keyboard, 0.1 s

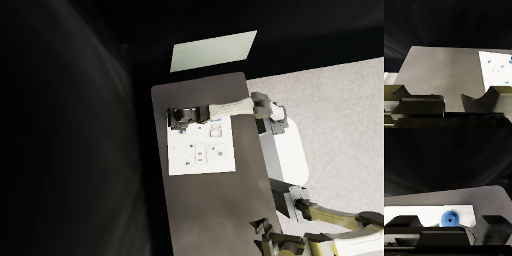R -98 996 184, -71 70 -3, -5 0 100, 48. L 258 835 -322, -73 67 -13, -19 -2 98, 73. Camera 1058, -1 99 16, 100 1 0

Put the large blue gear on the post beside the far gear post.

-
